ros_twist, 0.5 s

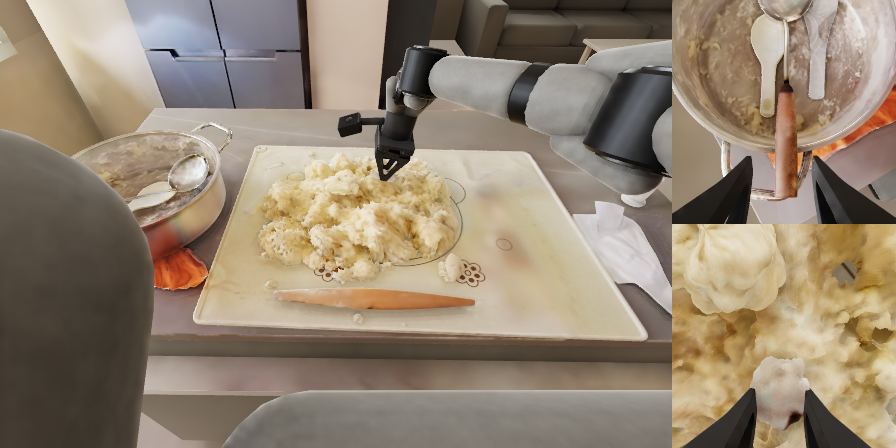R 618 -40 68, -1 14 -99, 100 -9 -2, 28. L 442 520 220, 45 -25 -86, -50 -87 0, 38. Base. Camera 66 61 484, 70 0 -72, 0 -100 0

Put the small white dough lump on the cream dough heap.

right_twist: {linear: {x: 0.005, y: 0.005, z: -0.009}, angular: {x: 0.00, y: 0.00, z: 0.00}}
right_gripper: {position: 0.047}
left_twist: {linear: {x: 0.000, y: 0.000, z: 0.000}, angular: {x: 0.00, y: 0.00, z: 0.00}}
left_gripper: {position: 0.038}
cmd_vel: {linear: {x: 0.000, y: 0.000}, angular: {z: 0.000}}
